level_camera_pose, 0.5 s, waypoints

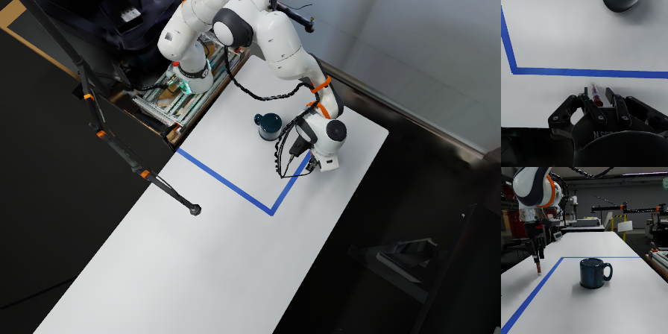R 264 1224 390, -2 100 1, 55 0 83, 48. Camera 1310, 0 96 29, 100 0 0
R566806347498600501555500583048

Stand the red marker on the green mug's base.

R568810346499600501555500583048
